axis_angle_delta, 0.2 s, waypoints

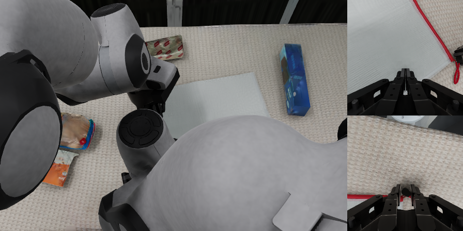R 278 46 22, 0 0 -100, -24 97 0, 18. L 417 32 26, -35 -26 -90, -89 39 24, 1. Camera 82 -1 824, 41 0 -91, -1 -100 0

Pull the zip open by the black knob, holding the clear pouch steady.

right position: -0.3 0.0 0.2; rotation: 0.70 0.42 -0.58 0.5; gripper: 0.0
left position: 0.0 -0.2 -1.2; rotation: 0.34 0.43 -0.84 0.1; gripper: 0.0
